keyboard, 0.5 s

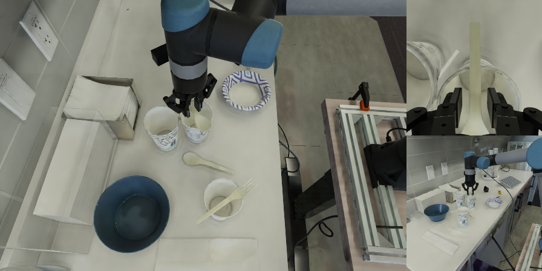R -28 554 363, 1 100 0, 84 0 55, 26. Camera 685, 0 89 46, 100 0 0

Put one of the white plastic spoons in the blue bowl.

> x25
